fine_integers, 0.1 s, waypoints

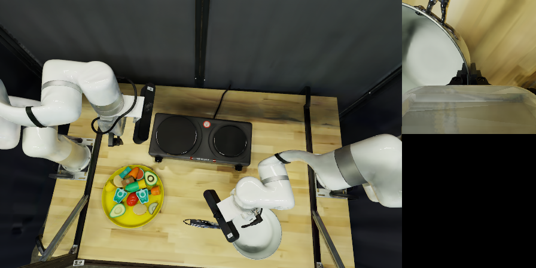R -162 -152 111, -13 -8 -99, 84 52 -15, 4. L 44 268 312, -8 9 -99, 100 2 -8, 89. Camera -204 3 1084, 31 1 -95, 7 -100 1
-16229,-15172,11074,-14995,-26743,2060,449,4372,26825,31163,-21253,-21506,-52,8880

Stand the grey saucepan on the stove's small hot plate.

-5734,-11063,13393,-18212,-24458,1830,0,4372,26825,31163,-21253,-21506,-52,8880
